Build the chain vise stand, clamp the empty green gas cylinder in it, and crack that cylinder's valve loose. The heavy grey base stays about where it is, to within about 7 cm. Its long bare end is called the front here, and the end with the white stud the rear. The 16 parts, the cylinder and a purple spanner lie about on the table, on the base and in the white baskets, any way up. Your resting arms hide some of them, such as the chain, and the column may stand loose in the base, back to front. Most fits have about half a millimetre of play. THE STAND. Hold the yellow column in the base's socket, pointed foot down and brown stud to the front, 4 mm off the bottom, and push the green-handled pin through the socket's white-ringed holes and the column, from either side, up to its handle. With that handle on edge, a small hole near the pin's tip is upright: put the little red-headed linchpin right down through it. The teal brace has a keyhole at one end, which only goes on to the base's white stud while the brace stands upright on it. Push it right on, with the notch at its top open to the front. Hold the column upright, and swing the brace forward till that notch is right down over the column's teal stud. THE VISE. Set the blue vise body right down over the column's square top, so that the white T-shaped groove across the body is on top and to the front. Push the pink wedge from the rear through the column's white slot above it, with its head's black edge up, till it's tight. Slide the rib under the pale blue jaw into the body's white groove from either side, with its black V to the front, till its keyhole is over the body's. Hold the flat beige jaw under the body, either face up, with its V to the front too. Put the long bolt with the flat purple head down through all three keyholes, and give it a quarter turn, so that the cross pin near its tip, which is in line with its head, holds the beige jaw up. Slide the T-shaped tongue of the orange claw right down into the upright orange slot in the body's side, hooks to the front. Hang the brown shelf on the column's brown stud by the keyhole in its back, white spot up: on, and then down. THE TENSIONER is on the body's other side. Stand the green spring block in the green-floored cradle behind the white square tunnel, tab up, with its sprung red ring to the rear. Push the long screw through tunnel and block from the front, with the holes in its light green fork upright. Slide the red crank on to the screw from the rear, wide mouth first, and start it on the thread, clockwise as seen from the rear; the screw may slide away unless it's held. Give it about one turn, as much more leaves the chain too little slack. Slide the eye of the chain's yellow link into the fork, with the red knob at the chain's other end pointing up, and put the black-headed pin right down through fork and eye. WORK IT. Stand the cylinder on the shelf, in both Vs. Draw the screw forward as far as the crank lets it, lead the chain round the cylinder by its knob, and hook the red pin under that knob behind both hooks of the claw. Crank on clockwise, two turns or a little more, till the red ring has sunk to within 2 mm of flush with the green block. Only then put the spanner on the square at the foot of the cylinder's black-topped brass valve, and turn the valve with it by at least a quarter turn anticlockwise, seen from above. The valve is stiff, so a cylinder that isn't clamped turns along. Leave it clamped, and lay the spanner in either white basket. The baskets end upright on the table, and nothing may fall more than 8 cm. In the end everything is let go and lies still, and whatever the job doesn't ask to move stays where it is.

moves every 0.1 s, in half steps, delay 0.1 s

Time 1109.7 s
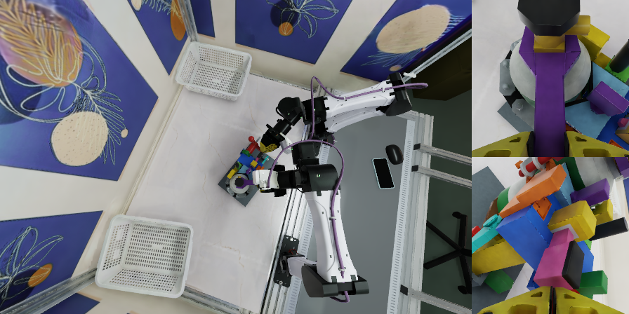C576 R523665294439538430439421510000 L517655263431573497494498600018

L494494501
L494494499
L496494499
L496494499
L496494499
L496494499
L496494499
L496496499
L496496499
L496496499
L496496499
L496496499
L496496499
R500500498 L496496499
R499498496 L496496499
R499498494500498500500 L496496499
R497492491499496504500 L496496499
R496488489499496506500 L496496499
R496488489499496506500 L496496499
R496488489499496506500 L496496499
R496488489499496506500 L498496500
R495488491499496506500 L498498500
R496488489499496506500 L498496500
R496488489499496506500
R495488491499496506500
R495488491499496506500
R496488489499496506500 L502500498499504504490
R496488489499496506500 L505502497497508504490
R495488491499496506500 L511502496499510504490
R493488491499496506500 L517500495500510500490
R495488491499496506500 L523498494500512498490
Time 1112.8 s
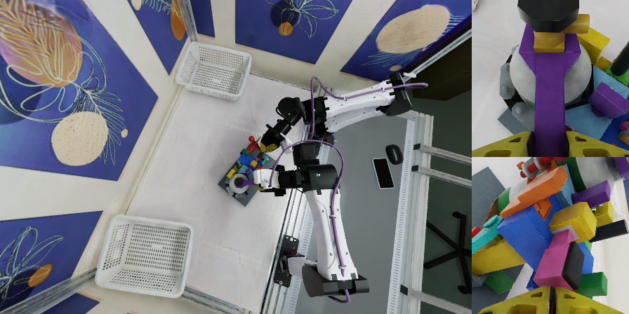C576 R523665294440538430439421510000 L516656263427568497495499600018

R495488491499496506500 L528500492501514494490
R495488491499496506500 L528508492498512489490
R495488491499496506500 L530510491496514487490
R495488491499496506500 L536510490494516487490
R495488491499496506500 L538510490494518487490
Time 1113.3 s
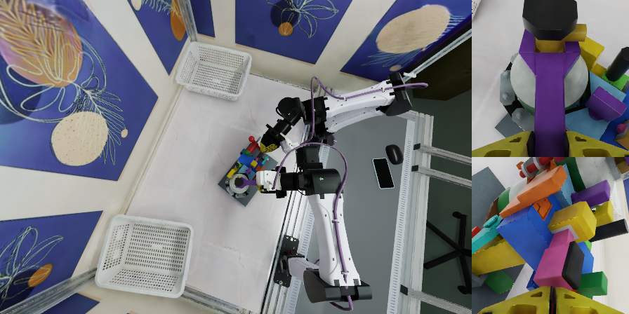C576 R523665293440538430439421510000 L517655262423564500497496600018

R495488491499496506500 L542508489494520487490
R495488491499496506500 L544508489494522485490
R495490491 L544508489494522485490
R495490493 L546506489494524485490
R495490493 L548506490496524485490
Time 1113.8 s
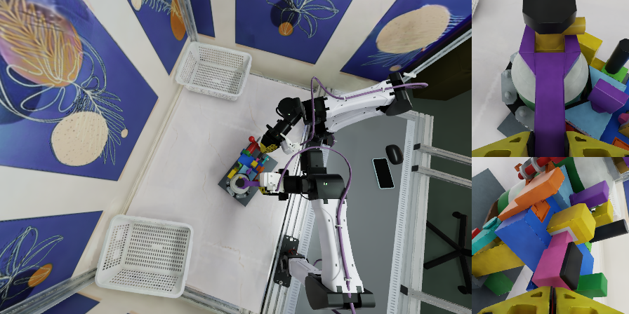C576 R523665293440538430439421510000 L519655261422563504503497600018

R493490495 L546506489496524485490
R493490495 L540504492496520485490
R495490495 L533504495497516483490
R495490495 L529512495493512481490
R495490495 L530526493487512478490
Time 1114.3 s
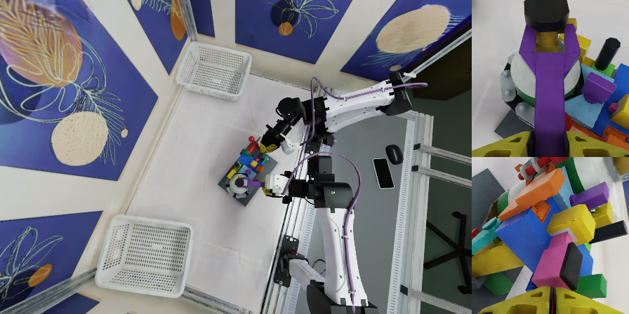C576 R523665293440537430440421510000 L521652260420560511509494599018

R495490495 L530528493487512478490
R495490495 L529528495487512478490
R495490495 L529528495489510478490
R495490495 L529528497491508478490
R495490495 L529528499493506479490
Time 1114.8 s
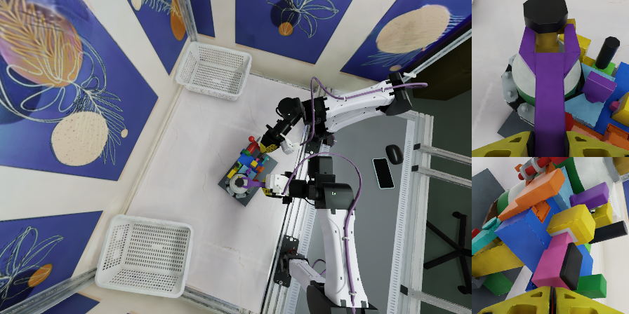C576 R523665293440537430440421510000 L521652260421560511511496599018

R495490495 L523528498495504479490
R495490495 L517524495497502481490
R495490495 L511520494496500485490
R495490495 L507514493498500489490
R495490495 L503510494497498495490
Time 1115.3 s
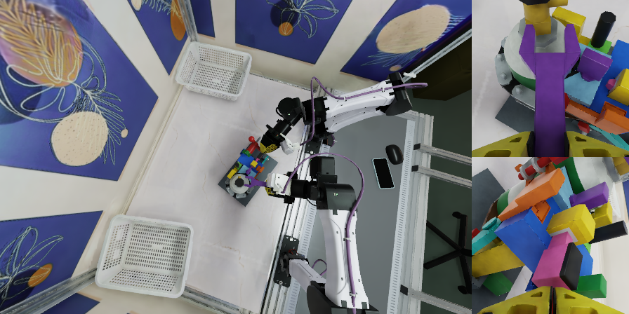C576 R523665293440537430440421510000 L525654261426566513514497599018

R495490495 L501506496
R495490495 L499502496
R495490495
R495490495
R495490495
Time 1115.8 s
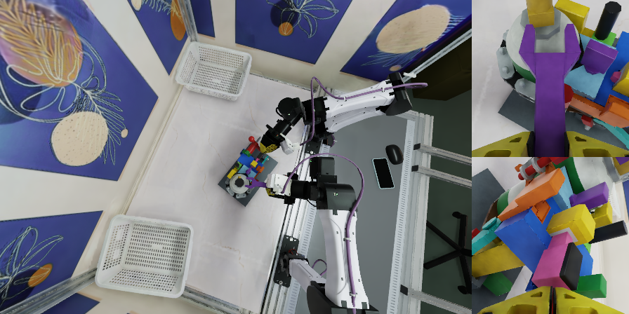C576 R523665293440537430440421510000 L525655260427568512514498599018

R495490495
R503484507 L503500496502504500490
R511478518 L508500491500512500490
R514460529 L510496487500518500490
R516446539 L513490492504522501490
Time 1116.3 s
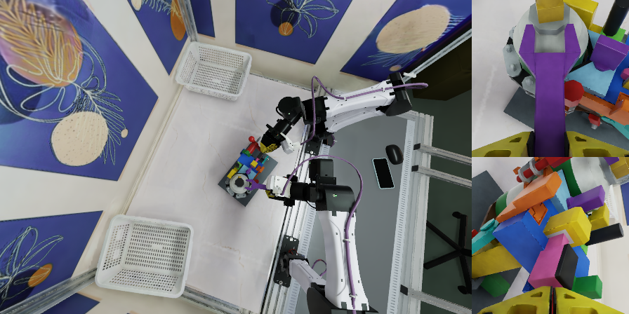C576 R523663293440535428442419509000 L525656257427568511515500599018

R520448550503502492500 L515486494506528501490
R525462555503502482500 L513490494506532501490
R528496539502502476500 L510492502506526499490
R531502535500502474540 L507488497506530499490
R531504535501502470540 L504486490504534499490
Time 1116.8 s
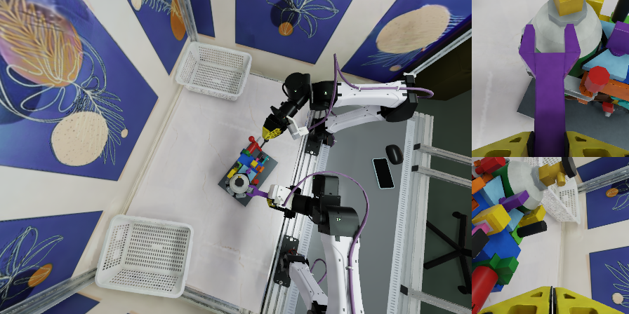C576 R523644301437529428451413508007 L526655251429568520528501596018

R528496541501504472540 L500486476504540499490
R524498540500504474521 L497480471506544499490
R524530524497502469513 L479482466506536499490
R522548514495502467500 L467488466504532501490
R519554507495502469500 L469490481504526501490
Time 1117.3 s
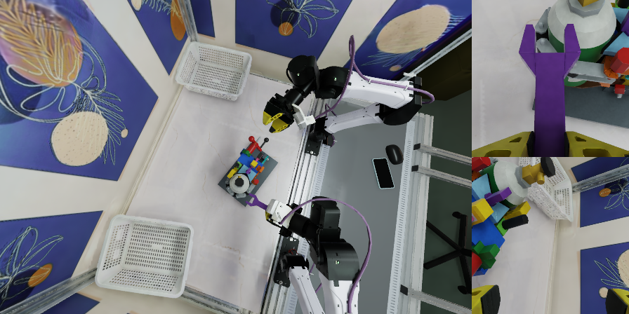C576 R524635306437530428452413506059 L524654239435569532544500590018

R515548509496504473500 L464492486504520501490
R513544510496506475500 L455492491506516501490
R513544510496506475500 L453492492508512503490
R511542508498506475500 L447490491508512503490
R511538506498504477500 L444484493510514504490
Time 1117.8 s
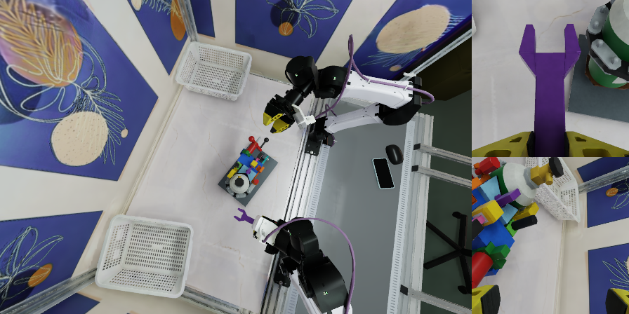C576 R525637307439532428448415507059 L514656227437572529544503590018

R510532504499504484500 L442482497511514506490
R508522503500504488500 L437484504513516508490
R504514503501502494500 L430484509513518508490
R502510502 L419482511513516510490
R500506502 L411482514512516512490
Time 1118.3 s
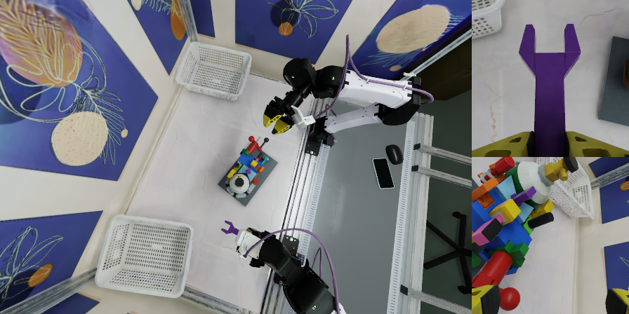C576 R526641307441536428441419508059 L503658216438574524539502592018

R500504502 L406482517514516514490
L398486516512514514490
L421478526513516518490
L417474523513516520490
L410468516513514522490
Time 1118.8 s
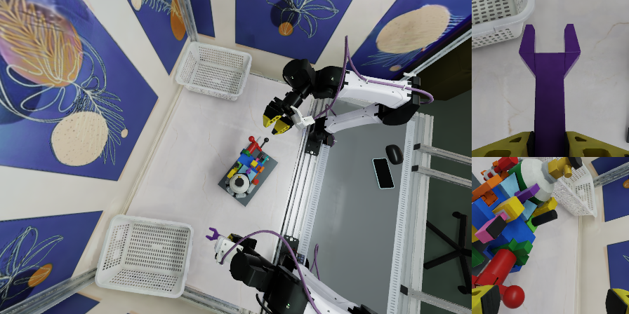C576 R527642307441537428441420508059 L490662212440577522536501593018

L390474502511508520490
L409468511511510522490
L405456513512510526490
L397446512512510528490
L378450500512506528490
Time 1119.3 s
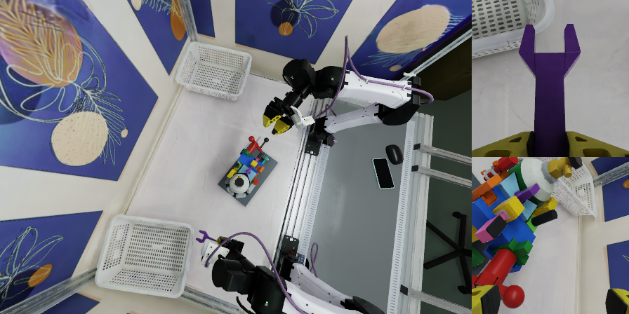C576 R527642307441537428441420508059 L480667208442579521534500594018

L398452506510508528490
L397456508510508528490
L391454509508508528490
L374458502508506528490
L394458505508508528490
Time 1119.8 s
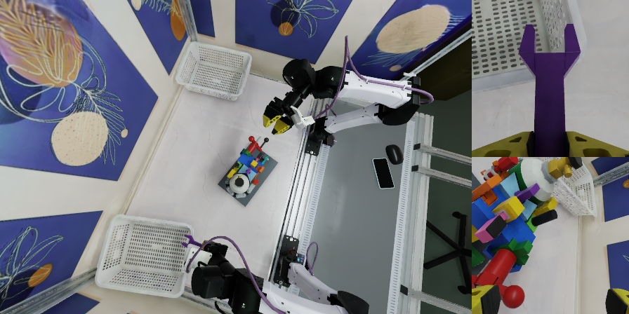C576 R527642307441537428441420508059 L466669204442579519530499595018

L393462507508508528490
L387464510508508528490
L369468509508508528490
L389468508506508525490
L389470508506508525490
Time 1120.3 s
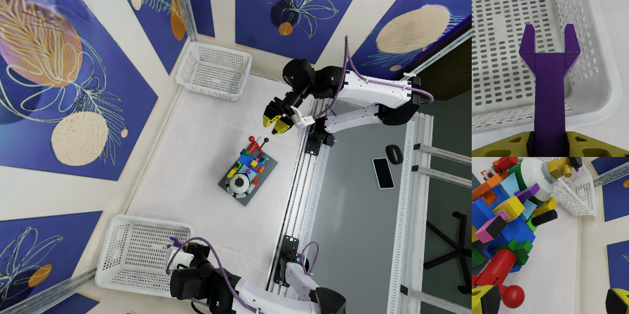C576 R527642307441537428441420508059 L452672202441579517527499596018

L385468508506508525490
L369472505506506525490
L390474504506506525490
L392478505504506523490
L388478504504506523490
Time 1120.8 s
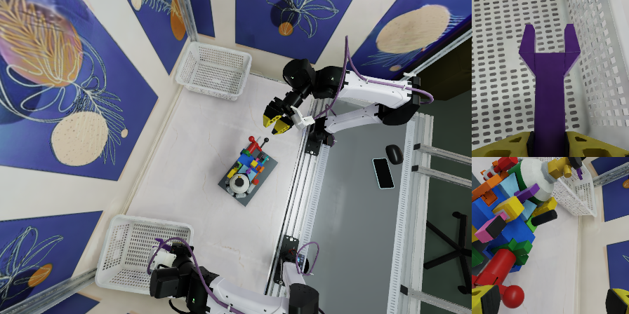C576 R527642307441537428441420508059 L438675200441579516525500597018

L370480501504506523490
L395484499505506521490
L399492498503506521490
L395496499503506519490
L378496500503506521490
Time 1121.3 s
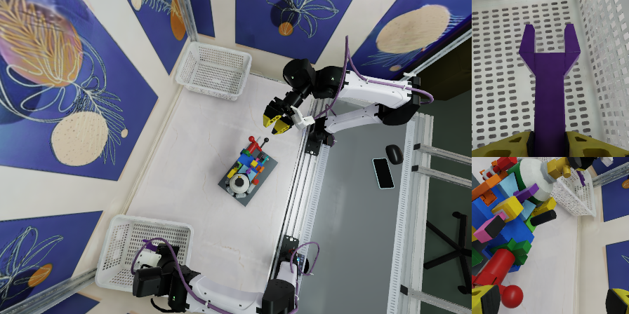C576 R526642307440536428441420508059 L424678199439578515523500597018

L391522498503506519490
L409544497504506515490
L429536501504508515490
L428536505503508521490
L430530509504508525490
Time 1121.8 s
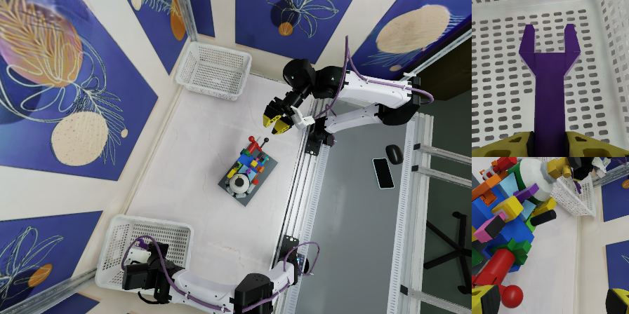C576 R526642307440536428441420508059 L413689197442580513522500598018

L430518509504508527490
L438528508504508523490
L444532507503508521490
L448532508503508519490
L452528506503508519490
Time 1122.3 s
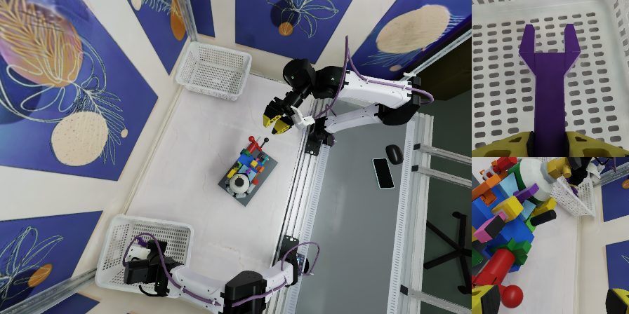C576 R526642307440536428441420508059 L408696198439578514522500598018

L456522507503508517490
L458518507503508517490
L461516506503508517490
L461516506503508517490
L461518506503508517490
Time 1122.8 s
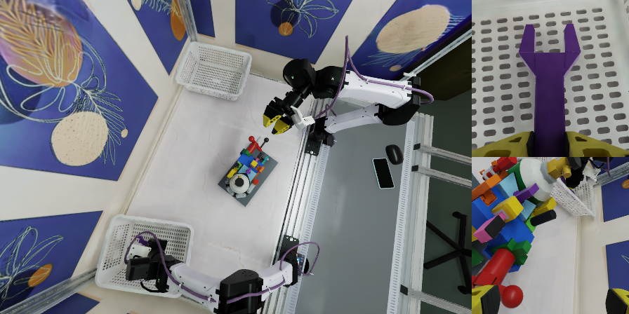C576 R526642307440536428441420508059 L406700198438578514522500598018

L461520506503508517490
L465518506503508517490
L466512507503508517490
L469506505504508515490
L466504507504508515490
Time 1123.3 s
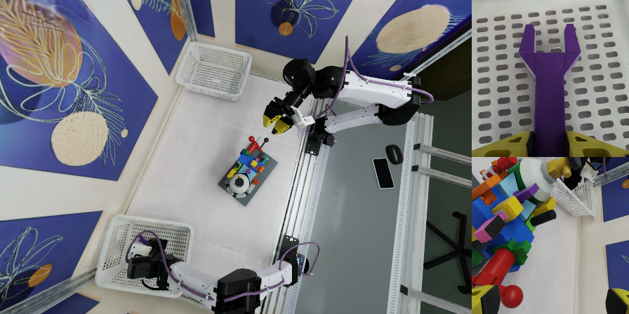C576 R526642307440536428441420508059 L405703198438577514522500598018

L466504507504508515490
L467504505504508515490
L469498505504508515490
L473486504502506514490
L475476504502504514490
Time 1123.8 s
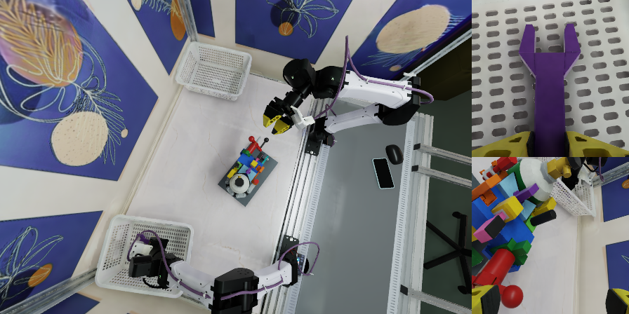C576 R526642307440536428441420508059 L404706198438577515524500597018

L481476507502504512490
L487482504501502508490
L493488503
L498492500
L498494500
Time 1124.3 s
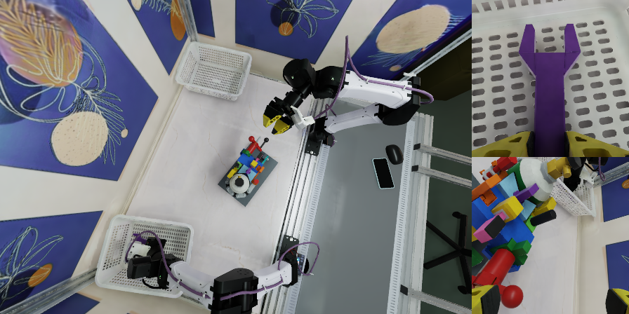C576 R526642307440536428441420508059 L401704198434573517526500597018

L500494500
L500494500
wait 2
L498504500
L496508501
L494514501
